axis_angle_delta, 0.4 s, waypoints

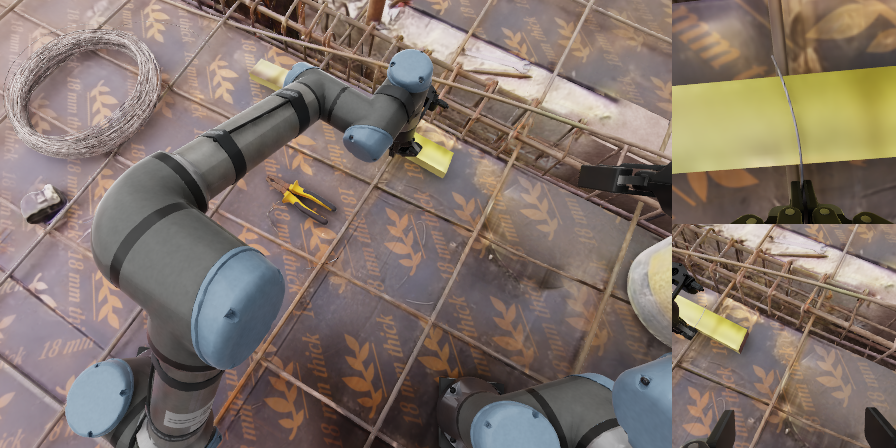R 375 -404 428, 49 0 -87, 1 -100 1, 88. L 588 -144 68, 5 -3 -100, -53 -85 0, 5. Camera 141 -62 877, 29 5 -96, 9 -100 -3

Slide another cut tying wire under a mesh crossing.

left position: -0.1 -0.1 1.4; rotation: 0.02 0.09 1.00 1.9; gripper: 0.0
